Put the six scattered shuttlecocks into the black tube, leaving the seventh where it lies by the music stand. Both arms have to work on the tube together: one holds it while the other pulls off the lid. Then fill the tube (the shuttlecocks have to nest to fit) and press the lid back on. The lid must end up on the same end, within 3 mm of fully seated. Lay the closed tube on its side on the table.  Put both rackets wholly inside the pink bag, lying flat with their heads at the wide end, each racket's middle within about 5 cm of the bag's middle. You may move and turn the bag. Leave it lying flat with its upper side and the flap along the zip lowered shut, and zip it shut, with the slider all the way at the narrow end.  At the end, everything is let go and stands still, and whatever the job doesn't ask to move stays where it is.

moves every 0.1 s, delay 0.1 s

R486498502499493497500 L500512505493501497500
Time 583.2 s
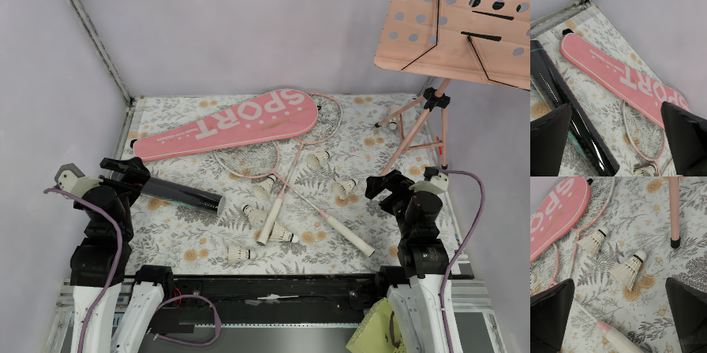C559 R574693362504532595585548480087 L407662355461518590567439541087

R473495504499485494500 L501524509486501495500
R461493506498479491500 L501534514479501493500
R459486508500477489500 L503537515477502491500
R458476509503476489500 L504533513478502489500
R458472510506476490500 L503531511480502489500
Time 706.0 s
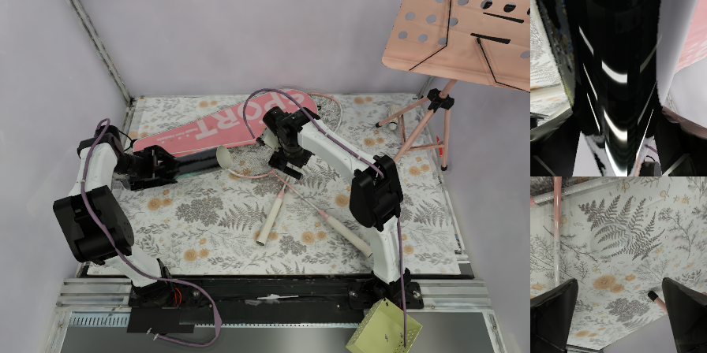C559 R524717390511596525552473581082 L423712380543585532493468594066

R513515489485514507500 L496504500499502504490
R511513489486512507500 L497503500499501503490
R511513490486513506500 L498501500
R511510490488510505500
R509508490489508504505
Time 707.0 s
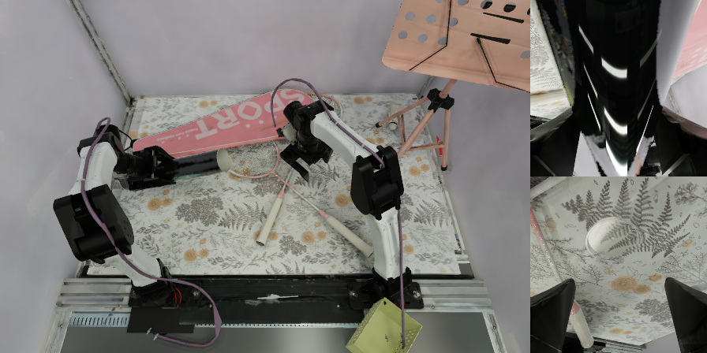C559 R532725391507599508572490568085 L422713380540586530495469595066

R506505490491505504500
R503502489492503504500
R501501489493502503500
R500500489493501503500
R501500489494501502500
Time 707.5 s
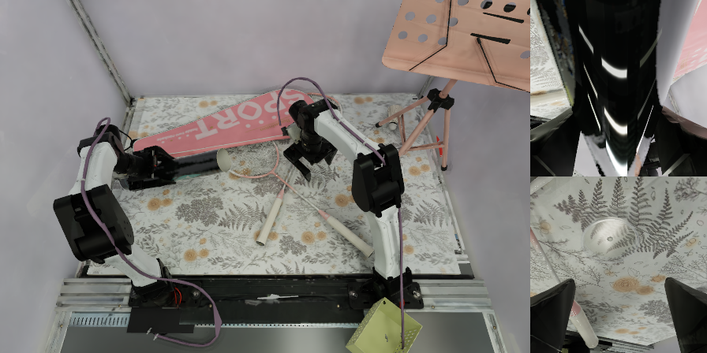C559 R533727391505600505575493565085 L422713380540586530495469595066

R501500490494500502500
R501500491494500501500
R502501493496500501500
R501501496
R501500498
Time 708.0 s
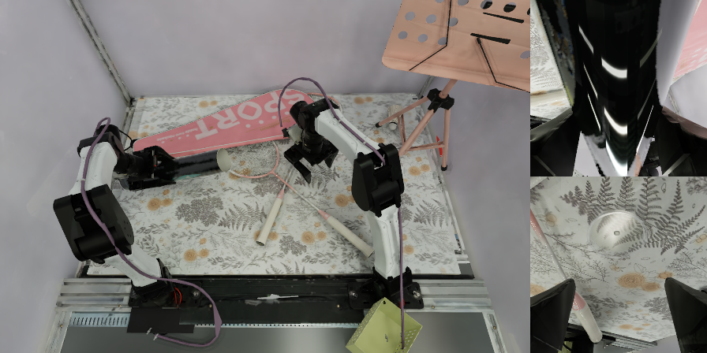C559 R533727388503600500576497565085 L422713380540586530495469595066

hold
hold
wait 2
R501515499
R500530499
R500535500
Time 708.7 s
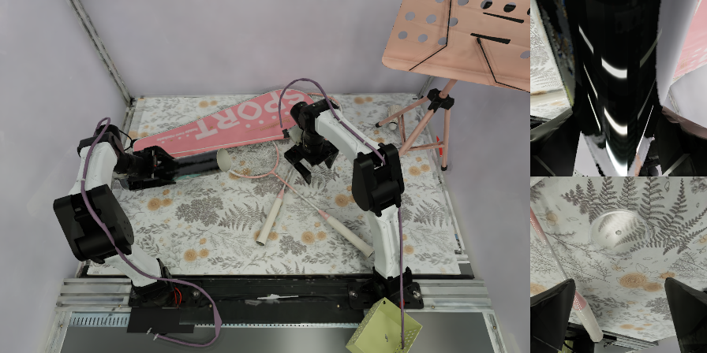C559 R534729387504600498576498565085 L422713380540586530495469595066

R497532506
R495528510504500502500
R495527510504500501500
R496528508
R497521506
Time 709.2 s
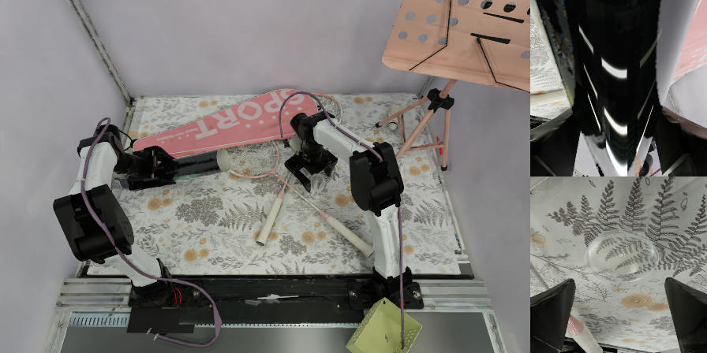C559 R534739386504600498576498565085 L422713380540586530495469595066

R497514506
R497508505
R498506504
R498506503
R499506502
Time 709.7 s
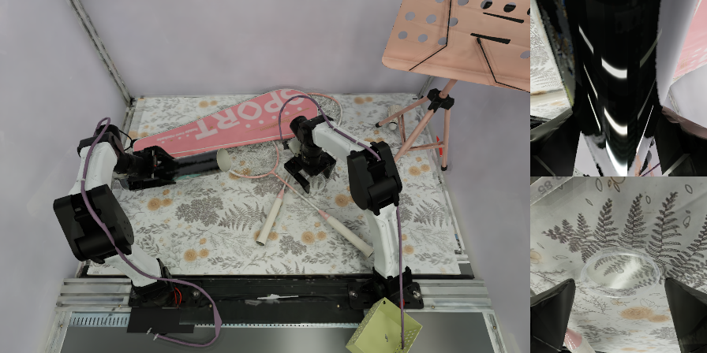C559 R534742387503600499576498565085 L422713380540586530495469595066

R499505502501500500460
R499504501500500500460
R500503500500500500460
R500502500500500500460
R500502499499500500460
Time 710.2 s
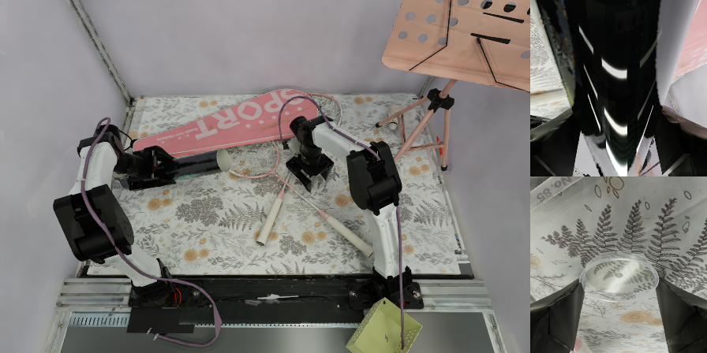C559 R534743388503600500576498565067 L422713380540586530495469595066

R500502499499500500460
R500502499
hold
R498480498500499501490
R496458497501498502490
R486441495504495508490
R476427494508492514490
R468423491512489519490
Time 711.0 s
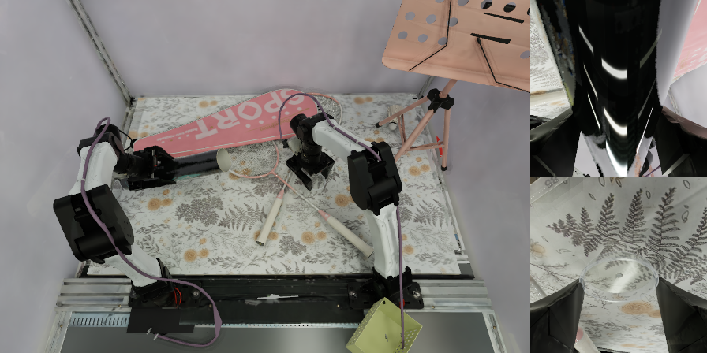C559 R533739387502600498576499565068 L422713380540586530495469595066

R472433492512490517490
R469437491512489519490
R470443489511489519490
R466444486512488521490
R462439484513486523490
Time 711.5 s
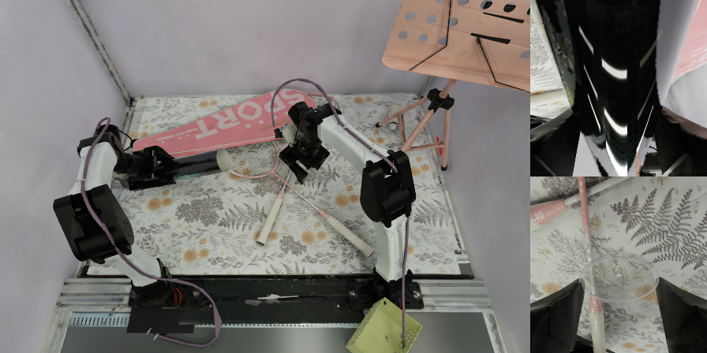C559 R523721384484599507568506573068 L422713380540586530495469595066

R459434486515486526490
R458432488516485527490
R459434488516486527490
R457438488516485527490
R455441488516484527490
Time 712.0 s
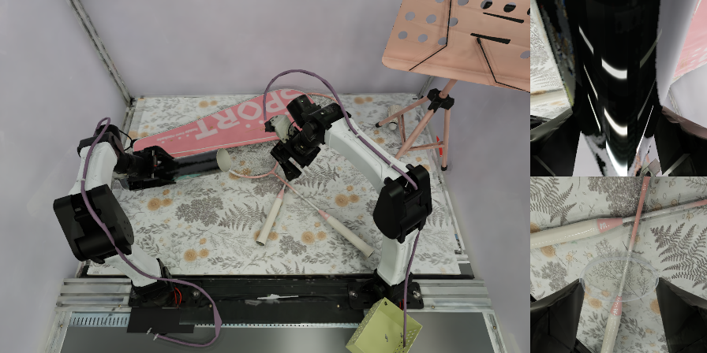C559 R510705379460591514555511583068 L422713380540586530495469595066

R452445490516484527490
R451446492517484527490
R449450494517483527490
R448451495518483528490
R448455498518483527490
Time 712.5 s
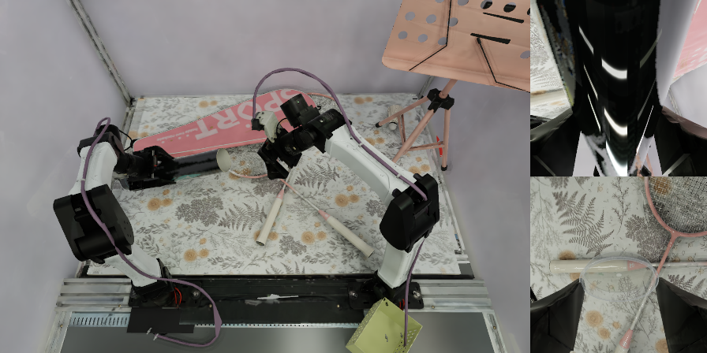C559 R492695376436575515536513592068 L422713380540586530495469595066

R451457499517484525490
R456457500517486524490
R462461501515488521490
R469469500513489518490
R473471500511490515490
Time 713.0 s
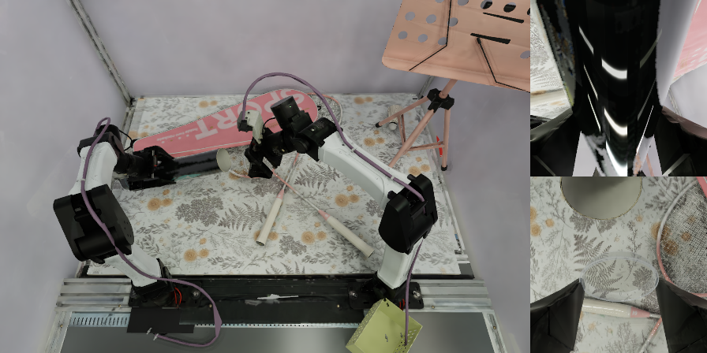C559 R479689375421560513522508597068 L422713380540586530495469595066

R477474500510491513490
R479478500509492511490
R481480500508493510490
R482480499508493510490
R482480498507493510490
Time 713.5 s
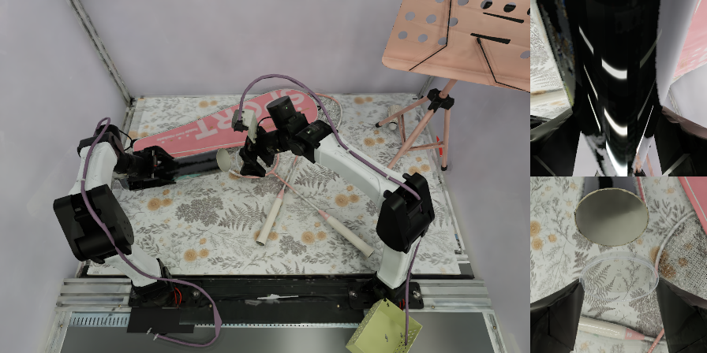C559 R474688376417554512517504598068 L422713380540586530495469595066

R484480498507494509490
R487481498506495508490
R491482498506496507490
R493482498505496507490
R493482497505496506490
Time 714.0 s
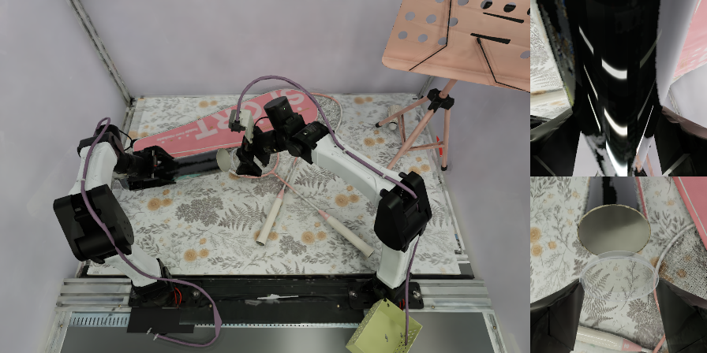C559 R471687376415551511514503599068 L422713380540586530495469595066

R494481497505496506490
R495482498505497505490
R496484498504498504490
R498486498503499503490
R499488499502500503490
